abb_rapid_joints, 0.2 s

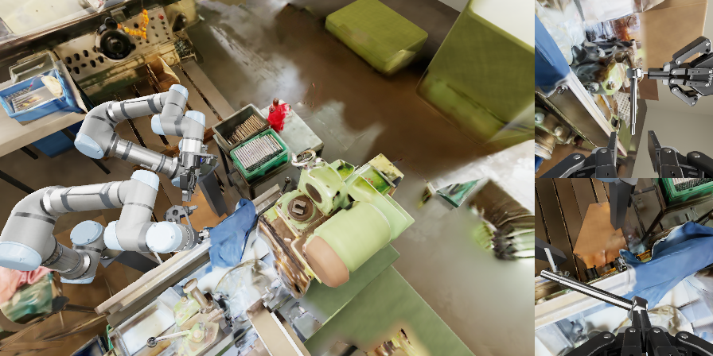R joints -51 -99 -63 -106 104 -109, 469 -8 601, -14 20 -97, 54 84 10, 6. L joints -54 -37 -124 -109 22 -1, 329 70 610, 54 -75 -38, 24 -30 92, 36. Camera 836 -38 1599, -31 33 -89, 75 66 -1
T_ROB_R: MoveAbsJ [-50.8,-99.4,-63.4,-105.8,104.0,-108.9], vmax, fine, tool0;
T_ROB_R: g_MoveTo 5.6;
T_ROB_L: MoveAbsJ [-54.1,-37.0,-123.6,-109.3,22.4,-1.4], vmax, fine, tool0;
T_ROB_L: g_MoveTo 35.6;

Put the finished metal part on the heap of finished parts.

T_ROB_R: MoveAbsJ [-50.1,-91.6,-72.9,-102.0,108.0,-103.3], vmax, fine, tool0;
T_ROB_R: g_MoveTo 0.0;
T_ROB_L: MoveAbsJ [-58.4,-38.9,-126.7,-101.3,20.3,-3.6], vmax, fine, tool0;
T_ROB_L: g_MoveTo 35.5;
